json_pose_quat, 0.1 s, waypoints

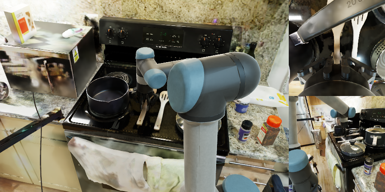R 414 391 42, -1 0 -100, 0 -100 0, 21. Camera -450 209 806, 77 16 -62, 21 -98 0
{"arm": {"position": [0.414, 0.391, 0.042], "rotation": [0.002, 1.000, -0.002, -0.004], "gripper": 0.021}}

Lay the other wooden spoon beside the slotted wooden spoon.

{"arm": {"position": [0.424, 0.391, 0.021], "rotation": [0.001, 1.000, -0.001, -0.003], "gripper": 0.000}}
